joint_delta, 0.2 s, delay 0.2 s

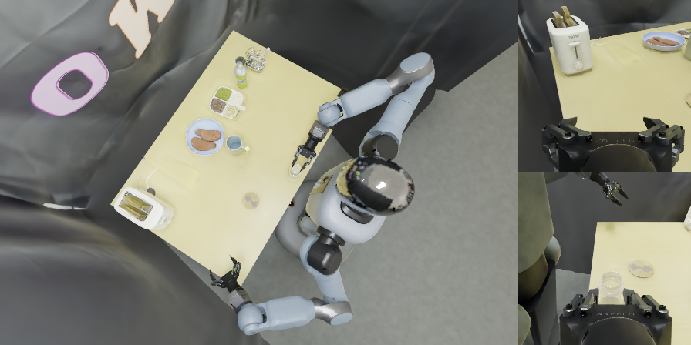R joints -138 0 73 132 42 -1 -36, 214 -78 164, 0 82 -57, 100 0 0, 37. L joints 98 -69 -90 -114 -9 28 71, 298 462 137, 75 -28 -59, -37 -93 -3, 103. Camera 209 238 1440, 11 -16 -98, -85 -52 -1

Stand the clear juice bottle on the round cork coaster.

R544551550536534440434463
